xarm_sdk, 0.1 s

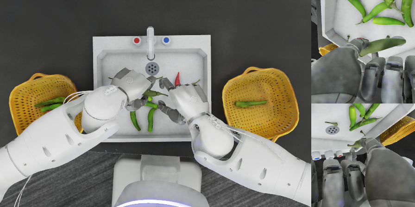R 448 -17 140, 14 47 -87, -99 9 -11, 36, tips -48 -72 198, -45 -114 196, -24 -75 101, -4 -76 95, 16 -83 86. L 454 30 118, -14 -19 -97, 97 -24 -9, 17, tips -42 80 196, -42 105 195, -21 73 101, -1 75 98, 17 80 87. Camera 435 -1 856, -2 1 -100, 1 -100 -1
right.set_servo_cartesian([448.4, -16.7, 139.7, -172.7, 28.4, -91.6])
right.set_gripper_position(319)
right.move_thumb(-47.8, -71.5, 198.0)
right.move_index(-45.4, -114.0, 196.0)
right.move_middle(-23.8, -74.8, 101.1)
right.move_ring(-3.8, -76.4, 95.0)
right.move_little(16.4, -83.2, 85.9)
left.set_servo_cartesian([453.7, 29.9, 117.7, -174.5, 12.7, 77.5])
left.set_gripper_position(146)
left.move_thumb(-42.4, 80.3, 196.0)
left.move_index(-41.9, 104.8, 195.2)
left.move_middle(-21.0, 73.3, 101.3)
left.move_ring(-0.6, 75.3, 97.6)
left.move_little(16.9, 79.7, 86.7)

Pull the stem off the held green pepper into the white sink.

right.set_servo_cartesian([449.5, -18.3, 138.1, -172.7, 28.4, -92.1])
right.set_gripper_position(132)
right.move_thumb(-45.2, -78.0, 195.5)
right.move_index(-43.4, -108.3, 194.1)
left.set_servo_cartesian([453.5, 29.8, 117.5, -174.5, 12.8, 77.6])
left.set_gripper_position(150)
